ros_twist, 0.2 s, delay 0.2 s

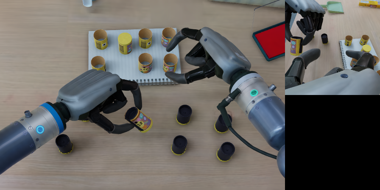R 367 -55 182, 2 85 -52, 100 -5 -4, 47, tips 16 48 143, 13 130 146, 1 82 87, -17 76 79, -36 79 73. L 273 9 146, -31 -84 -45, 93 -36 3, 31, tips 12 54 145, 14 120 143, 21 79 98, 37 78 84, 54 84 80. Camera -8 2 879, 41 -1 -91, 0 -100 1

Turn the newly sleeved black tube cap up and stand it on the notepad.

right_twist: {linear: {x: -0.036, y: 0.005, z: 0.024}, angular: {x: 0.55, y: 0.16, z: -0.08}}
right_gripper: {position: 0.055}
right_thumb: {thumb_x: 0.000, thumb_y: 0.000, thumb_z: 0.000}
right_index: {index_x: 0.000, index_y: 0.000, index_z: 0.000}
right_middle: {middle_x: 0.000, middle_y: 0.000, middle_z: 0.000}
right_ring: {ring_x: 0.000, ring_y: 0.000, ring_z: 0.000}
right_little: {little_x: 0.000, little_y: 0.000, little_z: 0.000}
left_twist: {linear: {x: 0.064, y: 0.004, z: 0.060}, angular: {x: -0.56, y: 0.34, z: 0.33}}
left_gripper: {position: 0.025}
left_thumb: {thumb_x: 0.000, thumb_y: 0.000, thumb_z: 0.000}
left_index: {index_x: 0.000, index_y: 0.000, index_z: 0.000}
left_middle: {middle_x: 0.000, middle_y: 0.000, middle_z: 0.000}
left_ring: {ring_x: 0.000, ring_y: 0.000, ring_z: 0.000}
left_little: {little_x: 0.000, little_y: 0.000, little_z: 0.000}
